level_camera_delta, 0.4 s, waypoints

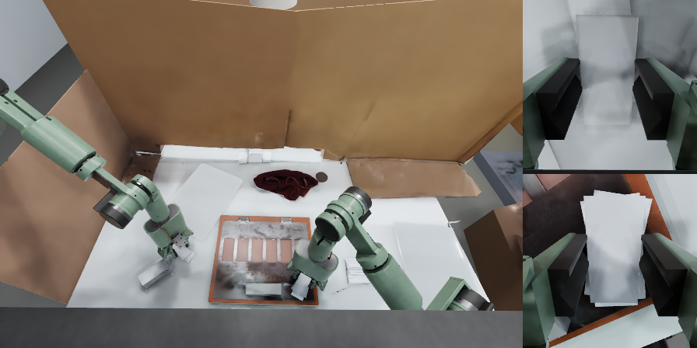R 127 746 206, 0 100 0, 86 0 -51, 34. L -257 769 306, -2 100 -2, -64 -3 -77, 34. Base. Head 0 52. Camera 783, 0 78 62, 100 0 0

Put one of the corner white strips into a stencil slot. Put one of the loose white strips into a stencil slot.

R501482511500490499499 L501475496498504501499 B500500500 E500499
